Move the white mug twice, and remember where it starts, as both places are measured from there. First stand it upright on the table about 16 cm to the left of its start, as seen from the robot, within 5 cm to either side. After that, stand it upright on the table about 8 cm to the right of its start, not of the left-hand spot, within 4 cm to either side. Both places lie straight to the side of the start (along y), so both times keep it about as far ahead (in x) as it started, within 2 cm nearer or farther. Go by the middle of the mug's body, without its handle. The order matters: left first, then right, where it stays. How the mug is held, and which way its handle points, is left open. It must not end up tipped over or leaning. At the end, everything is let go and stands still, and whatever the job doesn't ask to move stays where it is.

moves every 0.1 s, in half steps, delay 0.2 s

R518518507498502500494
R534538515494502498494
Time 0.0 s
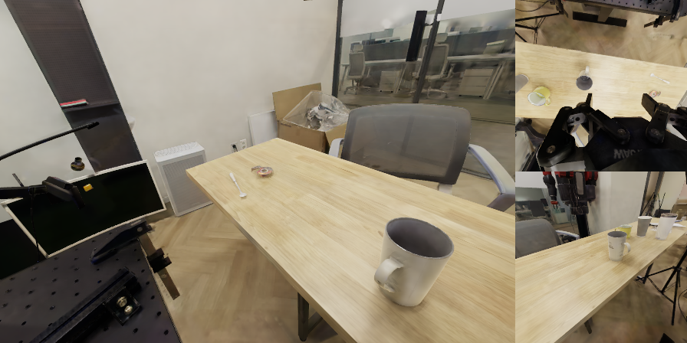C528 R524494300501599515429490570088e423404229

R551560523492502498487
R559576526490504498492
R563582526488504498494
R563584526488504498491
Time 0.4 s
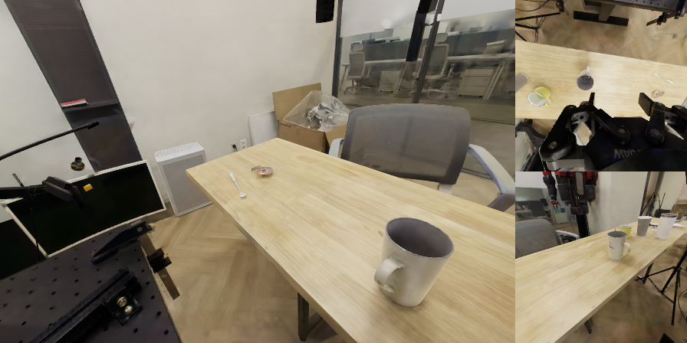C528 R527499302501599514430491570076e427403232

R563582528488504496491
R561582528486504496493
R547556523490504496500
R543558521490504496490
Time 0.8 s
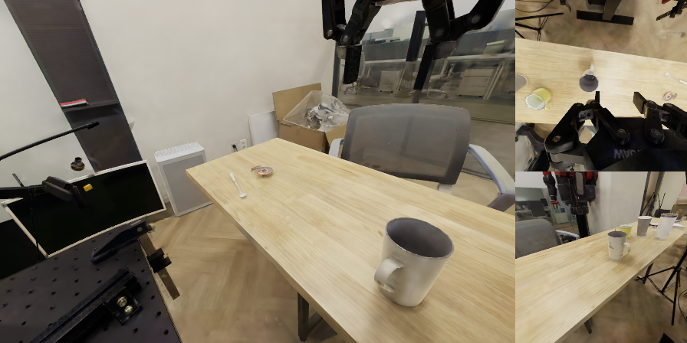C528 R534512304501600509430494572064e438400241

R545562521490504496490
R547574521488506494493
R539558519490504496500
R537564519490504496491
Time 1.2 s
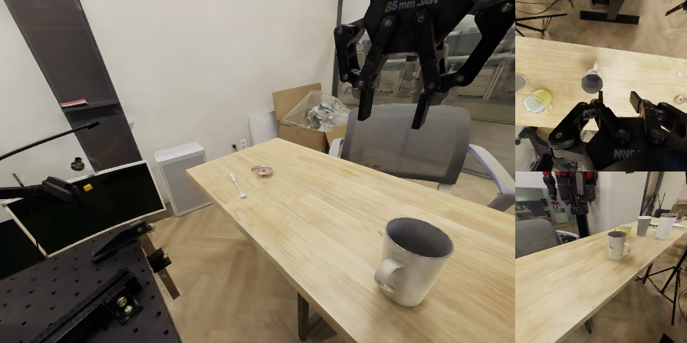C528 R538522306502600505431498573053e447400249

R539570521490504496491
R541580521490504494493
R534562517492504496500
R532568517492504496493
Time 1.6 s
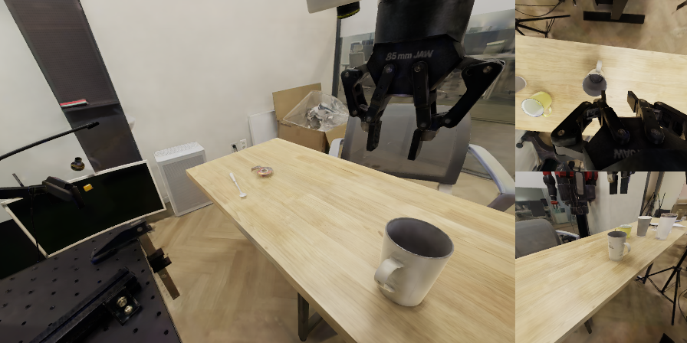C528 R542532308502600500432501574044e455402257

R532572517494504496494
R532576517494504496500
R528564515494504496500
R524558515496502496500
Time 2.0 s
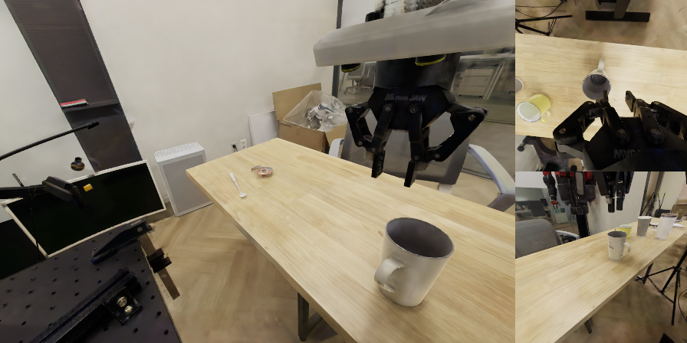C528 R545545309503600497434504575038e464405264

R522550515
R520544513
R518538511
R516532512
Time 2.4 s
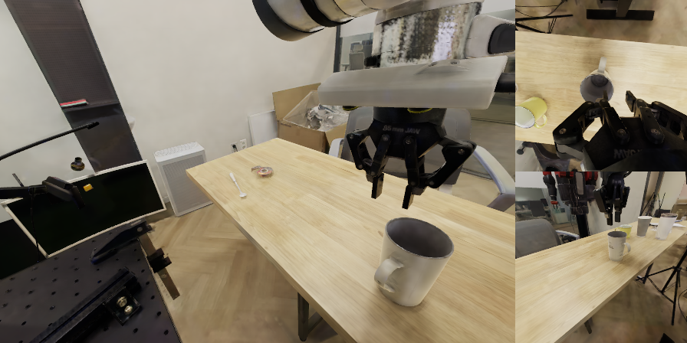C528 R547552309503600495434506575038e470408269

R514526512
R514520512
R512518512
R512518512
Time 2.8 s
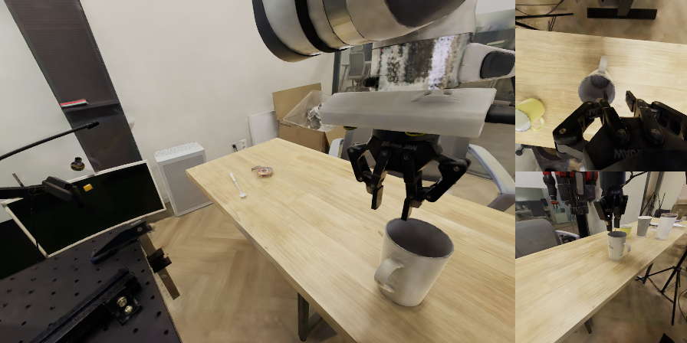C528 R548557310504600495433506574038e473410272

R512518512
R510514512
R510508512
R510504512
